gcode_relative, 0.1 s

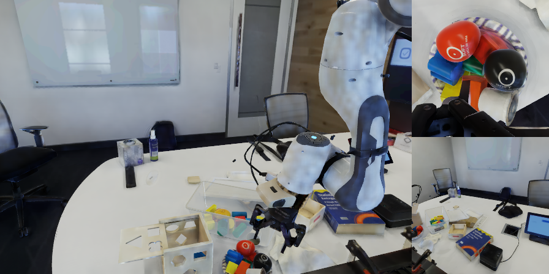R 322 266 137, 15 13 -98, -66 -72 -19, 76. Camera -152 610 667, 89 -28 -35, -29 -96 2

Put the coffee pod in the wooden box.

G91 G1 X0.0 Y0.0 Z0.0 A-0.1 B0.0 C-0.2 S75.3
